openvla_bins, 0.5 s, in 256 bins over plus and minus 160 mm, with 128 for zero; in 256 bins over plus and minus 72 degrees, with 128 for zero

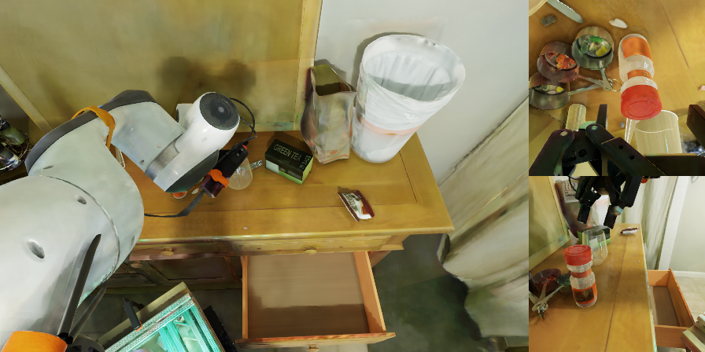R -219 -22 773, -44 25 86, -50 73 -46, 75. Camera 820, -1 -52 -85

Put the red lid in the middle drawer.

120 123 126 129 128 126 219
